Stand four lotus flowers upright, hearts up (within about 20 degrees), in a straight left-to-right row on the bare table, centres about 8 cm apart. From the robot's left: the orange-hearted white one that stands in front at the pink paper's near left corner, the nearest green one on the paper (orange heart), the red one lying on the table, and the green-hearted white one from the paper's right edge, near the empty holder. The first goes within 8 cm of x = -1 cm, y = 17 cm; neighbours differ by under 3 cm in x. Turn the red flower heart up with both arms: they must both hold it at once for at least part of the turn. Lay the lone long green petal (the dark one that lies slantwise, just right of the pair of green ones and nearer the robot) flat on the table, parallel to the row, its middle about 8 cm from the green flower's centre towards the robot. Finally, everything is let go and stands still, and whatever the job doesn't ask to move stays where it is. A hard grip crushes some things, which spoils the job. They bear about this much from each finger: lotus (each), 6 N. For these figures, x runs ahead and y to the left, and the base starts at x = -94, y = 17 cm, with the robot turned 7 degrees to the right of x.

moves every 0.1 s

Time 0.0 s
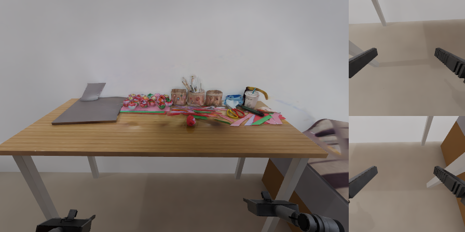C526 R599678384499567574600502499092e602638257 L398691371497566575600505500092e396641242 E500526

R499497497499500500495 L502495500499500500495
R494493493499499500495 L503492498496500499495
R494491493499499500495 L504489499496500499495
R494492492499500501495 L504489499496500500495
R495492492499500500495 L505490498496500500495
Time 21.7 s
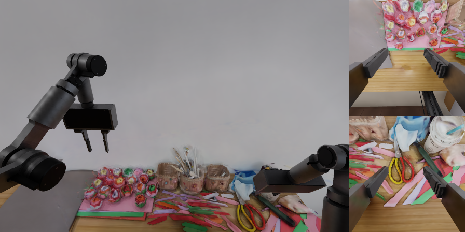C526 R580626355500590543600500499057e590617292 L427596374500600501600500499057e414560320 E500529

E500619
E500619
E500576
E500520
hold
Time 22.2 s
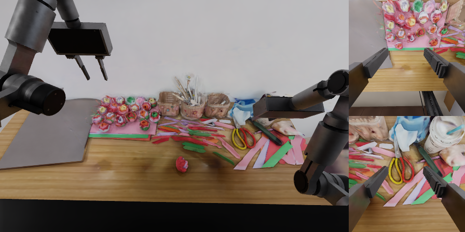C551 R585625348501590543600500498057e594616285 L432595370500600501600500498057e418560315 E500550

hold
L500503501e500504500
L499514502502501500500e500516499
L498528503503502500500e499533497
L496541502504502500500e499545493
L494548499505501500500e499555488
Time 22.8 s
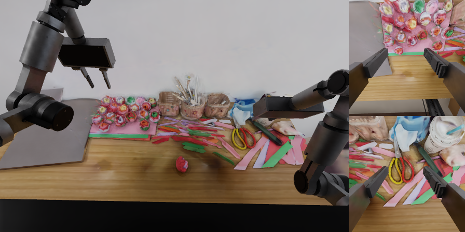C551 R585625348501590543600500498057e594616285 L431608371500600507600500495057e418574313 E500550

L492555494506501500500e499562481
L490556489506501500500e499564474
L489554482506499499500e499561469
L486549477506498499500e498557465
L485543475505498500500e499549464
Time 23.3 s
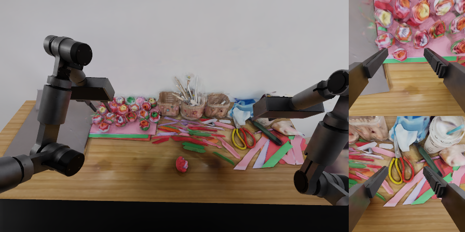C551 R585625348501590543600500498057e594616285 L425635363501598519600500495057e417604299 E500550

L486535476503498500500e499538467
L488525479502498500500e499527473
L492514487e500516483
L497505495e500506493
hold
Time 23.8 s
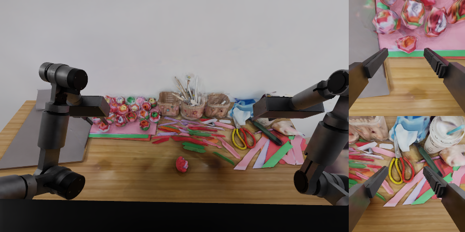C551 R585625348501590543600500498057e594616285 L421644356501598522600500498057e417616289 E500550

hold
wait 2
L500505502501499500495
L501511504501499501495
L501513505
L502512505
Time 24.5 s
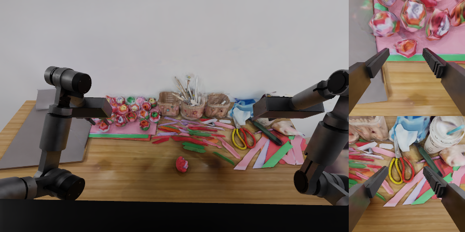C551 R585625348501590543600500498057e594616285 L422648358500597523600500498053e416617288 E500550

L501513504
L500513503
L500513503
L500512503
L500512503
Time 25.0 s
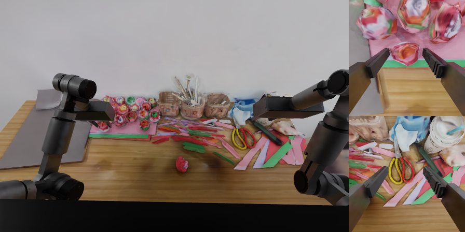C551 R585625348501590543600500498057e594616285 L422655360500597523600500498053e416618286 E500550

L500511503
L499507502
L499503500500500500495
L500501500500500500495
L500500500500500500495
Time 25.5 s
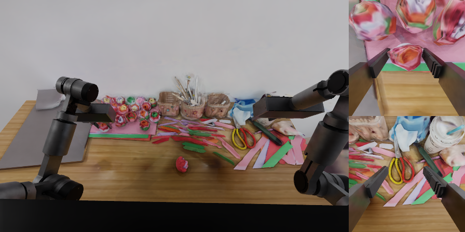C551 R585625348501590543600500498057e594616285 L422658361500597523600501498049e415619285 E500550

L500499500500500500495
L500499500500500500495
L500500500500500500495
L500500500500500500495
L500499500500500500495
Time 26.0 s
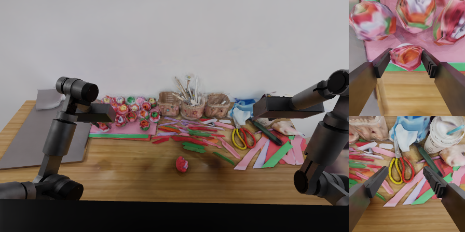C551 R585625348501590543600500498057e594616285 L422658361500597523600501498042e415619285 E500550

L500499500500500500495
L500500500500500500495
L500497500
L500494499
L501490498
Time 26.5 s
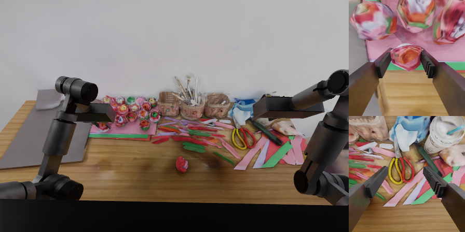C551 R585625348501590543600500498057e594616285 L421657360500597523600501499039e415619285 E500550

L501487498
L500486498
L500486497
L500485497
L501489498
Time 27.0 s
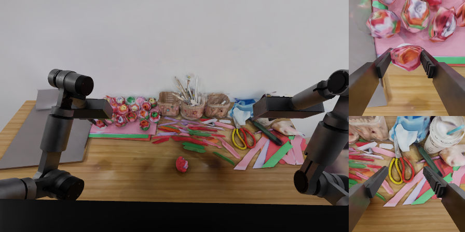C551 R585625348501590543600500498057e594616285 L421650359499597523600501499039e416617287 E500550

L501495500
L500499500
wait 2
L504502495e502502496
L515507482499501502500e508509488
L530511466499502504500e516515477
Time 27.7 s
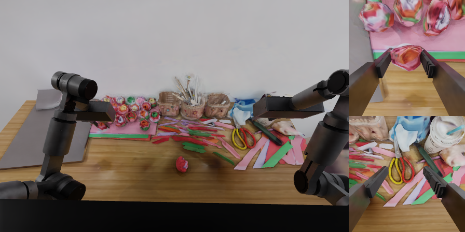C551 R585625348501590543600500498057e594616285 L426651354498597523600503498039e419619284 E500550

L542512453499502504500e522519468
L547510445e525519462
L548505442500500499500e526516460
L543501445500499496500e524513461
L534498454500499495500e520508468
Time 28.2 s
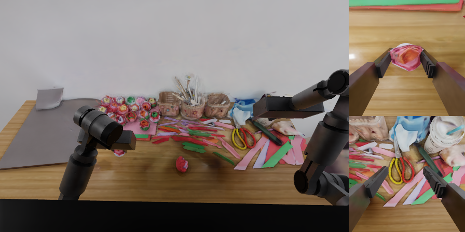C551 R585625348501590543600500498057e594616285 L448653326498597523600502498039e430627266 E500550

L520498471500499497500e512504480
L508499489e505501492
L501499498
hold
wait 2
L500506501
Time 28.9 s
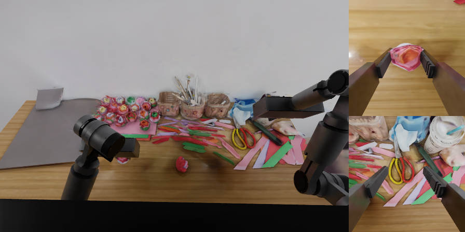C551 R585625348501590543600500498057e594616285 L452653321500597523600500498039e433629261 E500550

L500512501
L501514500
L501508500
L500502500
L500504500
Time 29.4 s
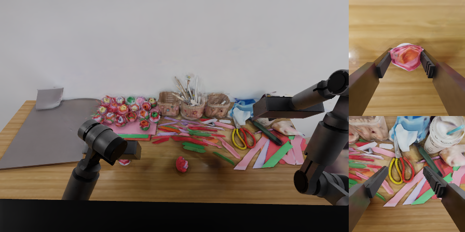C551 R585625348501590543600500498057e594616285 L453658321500597523600500498039e431630259 E500550

L500508500
L500507500
L500504500
L500501500500500499518
L500499499499500500518
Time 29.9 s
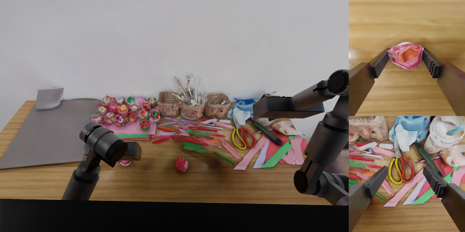C551 R585625348501590543600500498057e594616285 L452660321500597523600500498051e430631258 E500550

L500494499499500500509
L500488500
L500485501
L500485501
L501485500
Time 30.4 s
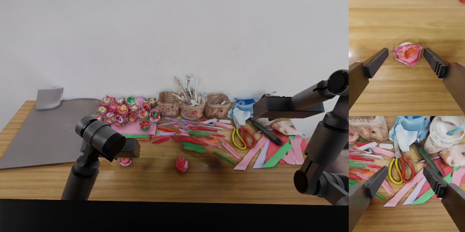C551 R585625348501590543600500498057e594616285 L452655321500598522600500498056e432629261 E500550

L501485500
L500485500
L500487500
L500493501
L500497501
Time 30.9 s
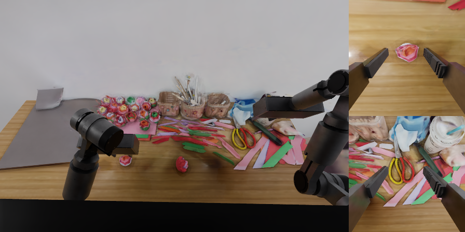C551 R585625348501590543600500498057e594616285 L452649321500598522600500498056e435626265 E500550

hold
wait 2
L502499505501501501500e499499502
L506498519501503502500e500494512
L511496536502505502500e501487523
L515494549502506502500e502481532
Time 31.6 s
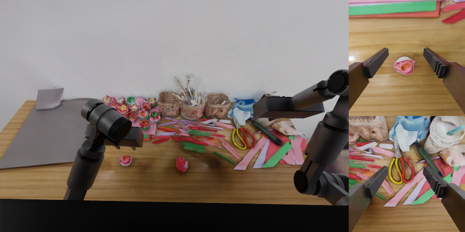C551 R585625348501590543600500498057e594616285 L455648332499597524600503493056e435623272 E500550

L518493555501507502500e503475537
L519491554500507500500e504471537
L519490550500506498500e503470534
L518491542499505498500e503471529
L515492531499504498500e503476522
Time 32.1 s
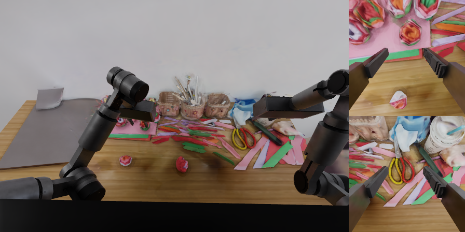C551 R585625348501590543600500498057e594616285 L465645356502597523598502482056e437610288 E500550

L510494518500502498500e501485513
L504497507e500494505
L500499501
L500499500
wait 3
L501505502499500500495
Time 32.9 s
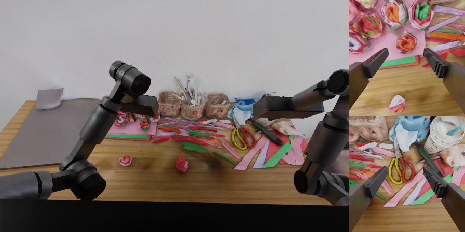C551 R585625348501590543600500498057e594616285 L467644360504597523598501481055e437607291 E500550

L502511504499500500495
L502512505500500499495
L502512505500500499495
L502512504
L502513503
